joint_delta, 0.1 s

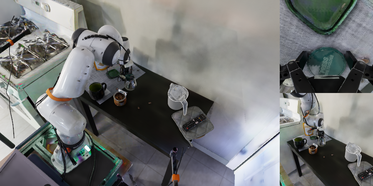R joints -1 42 16 -107 -20 146 98, 604 163 3, 0 1 -100, 94 33 0, 81. Camera -161 -544 1080, 51 38 -78, 60 -80 0

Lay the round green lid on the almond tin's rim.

R490467511483510483493490
